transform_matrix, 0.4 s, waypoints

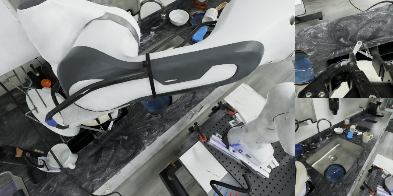R 376 495 301, -16 7 -98, 26 97 2, 34. Camera 156 494 774, 36 -28 -89, -62 -79 0
matrix: -0.952 0.259 -0.165 0.376 0.251 0.966 0.067 0.495 0.177 0.022 -0.984 0.301; gripper: 0.034

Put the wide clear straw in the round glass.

matrix: -0.943 0.290 -0.164 0.362 0.285 0.957 0.053 0.500 0.172 0.003 -0.985 0.227
